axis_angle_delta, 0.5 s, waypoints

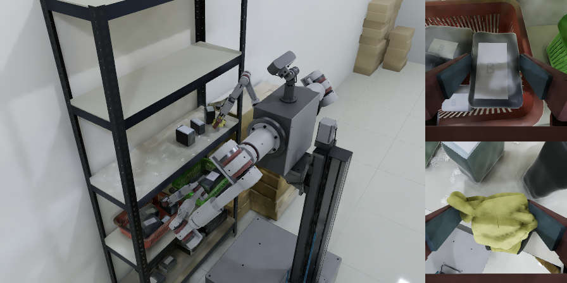R 487 -181 47, 43 18 -88, 39 -92 0, 75. L 555 178 -304, 66 -6 -75, -9 -100 0, 63. Camera -543 1270 1145, 48 -67 -56, -81 -59 0

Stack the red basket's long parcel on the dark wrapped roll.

right position: -11.5 6.0 -0.1; rotation: -0.17 0.26 0.95 20.1; gripper: 3.5
left position: -8.9 -0.5 9.0; rotation: -0.05 0.54 0.84 6.9; gripper: 2.2
